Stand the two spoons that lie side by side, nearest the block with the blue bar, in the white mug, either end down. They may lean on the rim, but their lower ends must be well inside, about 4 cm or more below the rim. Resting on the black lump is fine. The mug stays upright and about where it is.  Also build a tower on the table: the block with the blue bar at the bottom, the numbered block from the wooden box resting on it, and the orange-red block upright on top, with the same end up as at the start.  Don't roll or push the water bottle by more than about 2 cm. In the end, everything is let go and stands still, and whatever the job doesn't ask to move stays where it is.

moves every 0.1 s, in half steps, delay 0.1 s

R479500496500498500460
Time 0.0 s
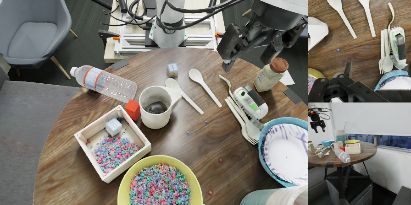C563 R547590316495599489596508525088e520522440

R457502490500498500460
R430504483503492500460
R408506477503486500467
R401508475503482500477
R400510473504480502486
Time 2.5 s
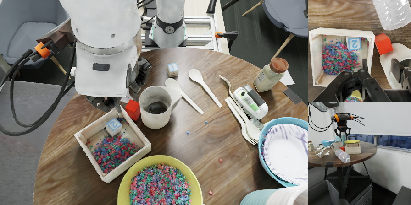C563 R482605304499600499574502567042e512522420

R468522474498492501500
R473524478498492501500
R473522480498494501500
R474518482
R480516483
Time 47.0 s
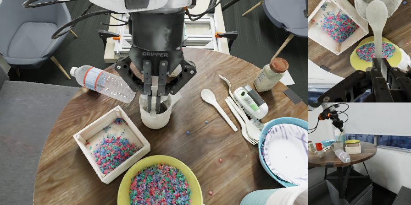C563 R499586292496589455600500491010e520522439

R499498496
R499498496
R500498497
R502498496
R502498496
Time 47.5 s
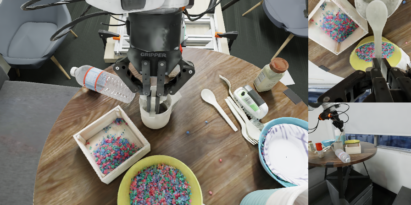C563 R499586291497589455600500492010e520522438

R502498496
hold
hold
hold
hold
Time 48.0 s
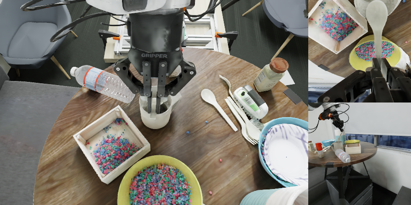C563 R499586291497589455600500492010e521521438

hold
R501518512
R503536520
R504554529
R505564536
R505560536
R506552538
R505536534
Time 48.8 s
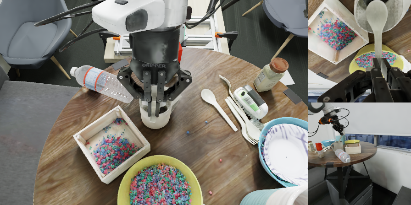C563 R499595293497590456600499492010e521521438

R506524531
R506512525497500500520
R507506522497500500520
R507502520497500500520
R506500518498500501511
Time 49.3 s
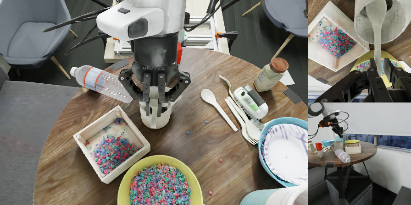C563 R499599295497590456600499492024e521522439

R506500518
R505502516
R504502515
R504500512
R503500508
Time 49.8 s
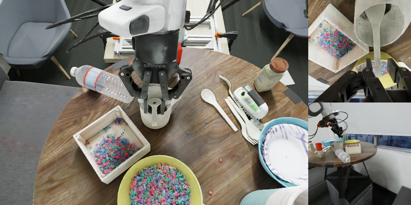C563 R499600297497589455600500492031e521522441

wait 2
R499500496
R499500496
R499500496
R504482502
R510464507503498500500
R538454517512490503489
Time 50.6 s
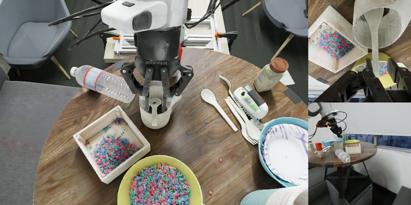C563 R500599298497589455600500492031e522522442

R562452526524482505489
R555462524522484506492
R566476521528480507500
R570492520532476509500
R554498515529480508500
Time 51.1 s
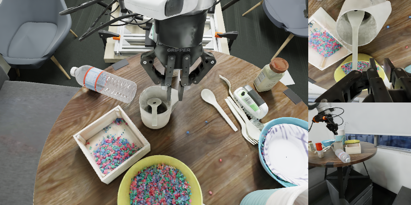C563 R511593302499593463600502502020e522522444

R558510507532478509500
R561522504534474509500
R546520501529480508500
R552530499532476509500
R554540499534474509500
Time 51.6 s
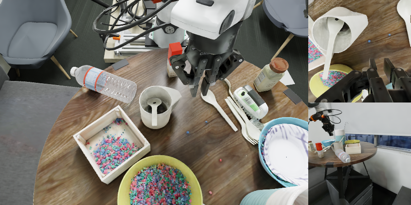C563 R524596305498598479599505516020e522522438

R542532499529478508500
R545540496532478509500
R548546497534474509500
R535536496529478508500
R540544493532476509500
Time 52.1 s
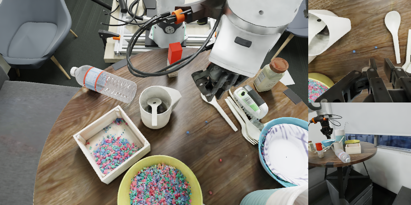C563 R534604306496600495595506530020e522522428

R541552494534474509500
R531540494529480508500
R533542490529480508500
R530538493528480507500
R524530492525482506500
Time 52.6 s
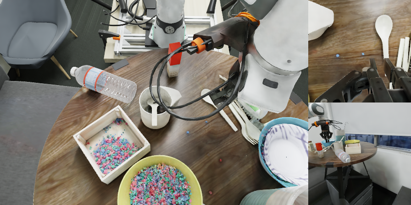C563 R541613307491599510590504543020e522523416

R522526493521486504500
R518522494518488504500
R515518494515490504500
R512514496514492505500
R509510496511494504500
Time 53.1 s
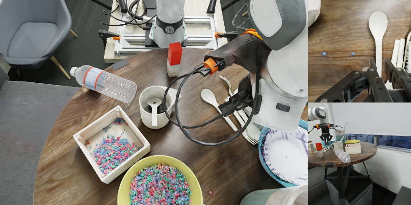C563 R547620307489598518587501550020e522525407

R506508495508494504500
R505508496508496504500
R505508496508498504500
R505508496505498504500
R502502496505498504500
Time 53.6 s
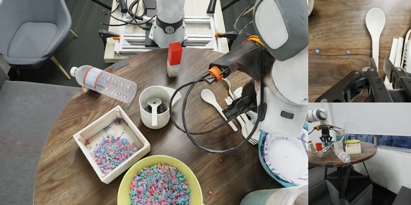C563 R549623307488597520585500552020e522526404

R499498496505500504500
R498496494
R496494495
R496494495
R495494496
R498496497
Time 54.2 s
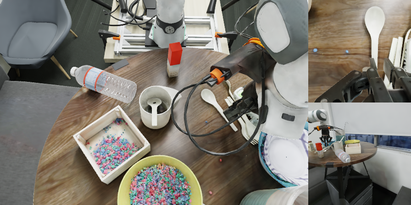C563 R549624307488597521585499553020e522527403

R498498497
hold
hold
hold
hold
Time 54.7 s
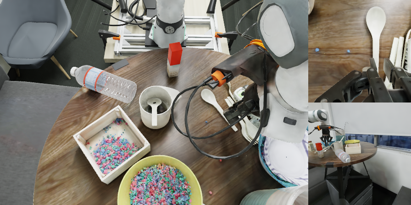C563 R549623306487596523585499553020e522528401

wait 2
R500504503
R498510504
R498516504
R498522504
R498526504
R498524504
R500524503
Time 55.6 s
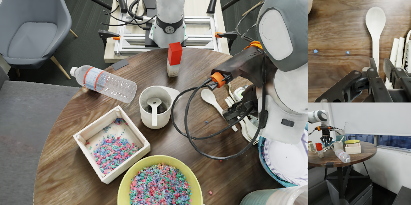C563 R549625307486596524585499552020e522528400

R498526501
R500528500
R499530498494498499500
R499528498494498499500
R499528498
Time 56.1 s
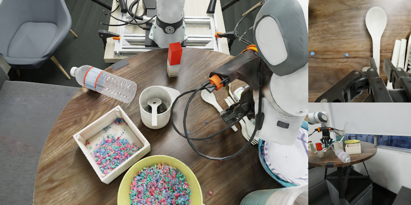C563 R549628307486596525585499552020e522528400

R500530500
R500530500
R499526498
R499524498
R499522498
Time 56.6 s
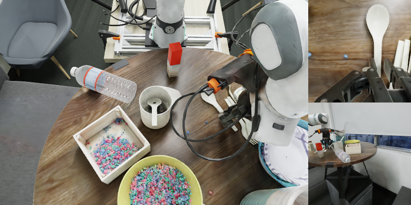C563 R549631308486596524585499553020e522528399

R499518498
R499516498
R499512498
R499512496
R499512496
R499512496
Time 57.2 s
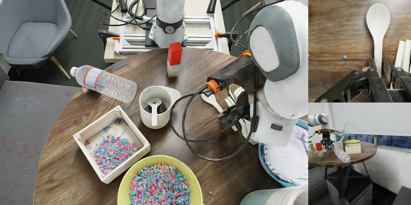C563 R549632308486596524585499553020e522528399

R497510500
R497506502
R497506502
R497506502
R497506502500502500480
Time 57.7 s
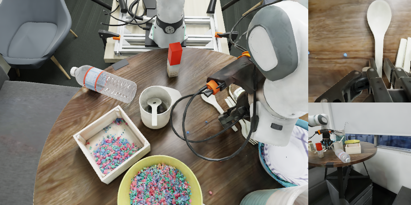C563 R549633307486597522585500553020e522528400

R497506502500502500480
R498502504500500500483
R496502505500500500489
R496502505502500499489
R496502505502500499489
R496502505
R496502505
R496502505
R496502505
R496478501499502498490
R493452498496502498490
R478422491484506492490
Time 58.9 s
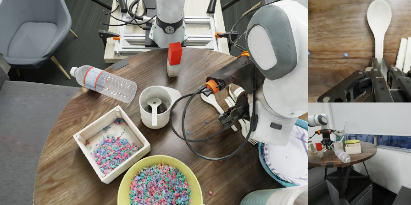C563 R548633307486597521585501553011e522528401

R466394488469508486490
R457382490460510480490
R449380498456510478490
R448386504453510478490
R450392507452510476490
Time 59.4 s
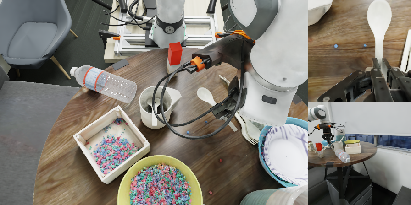C563 R541617301495600502589504545011e521524415

R450398507452510476490
R449400506452508476490
R442404503453508478490
R440408500453508478490
R433416498453508478490
